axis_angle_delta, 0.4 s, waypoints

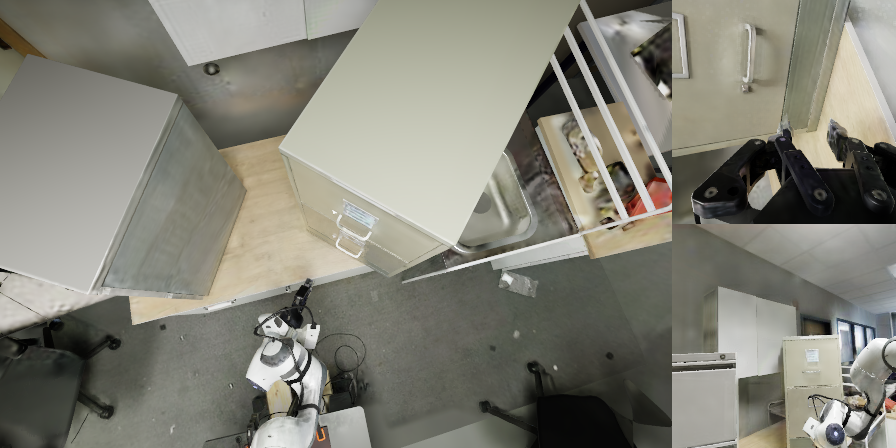R 650 -193 211, 71 -51 -48, -43 23 -87, 40. Camera 576 -259 1385, 22 -6 -97, -19 -98 1

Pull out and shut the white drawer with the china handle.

position: -5.4 16.2 -9.2; rotation: -0.16 0.03 0.99 10.1; gripper: 4.0
